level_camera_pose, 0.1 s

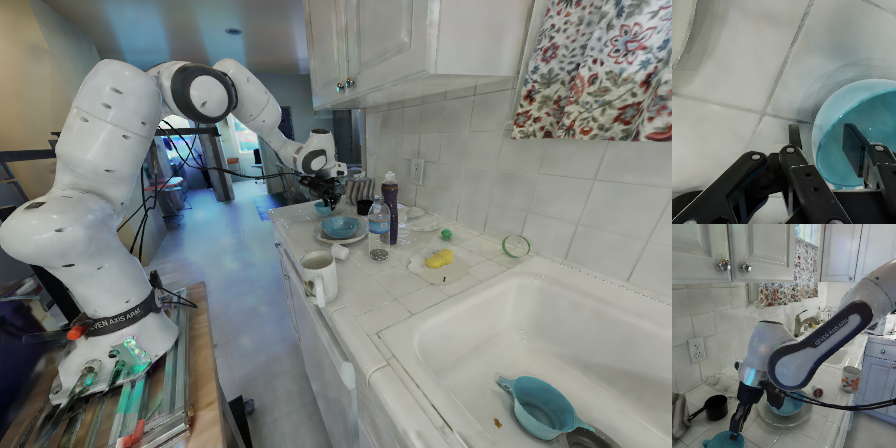R -51 323 992, 2 94 35, -74 -22 64, 36. Camera 376, -3 38 92, 100 7 0
R487581498502594535426478564036

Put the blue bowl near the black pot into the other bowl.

R489582500503594534426479564036
